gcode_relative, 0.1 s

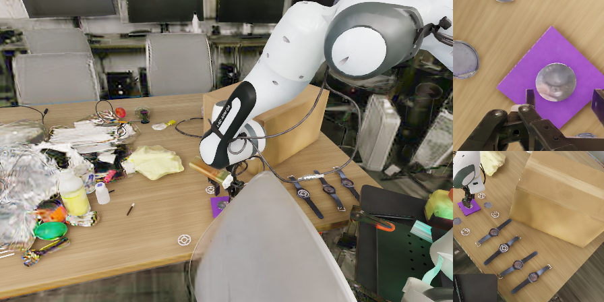R 606 -103 39, 1 0 -100, 97 -23 1, 54. Camera 309 544 700, 35 -76 -55, -90 -43 3

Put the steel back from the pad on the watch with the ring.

G4 P0
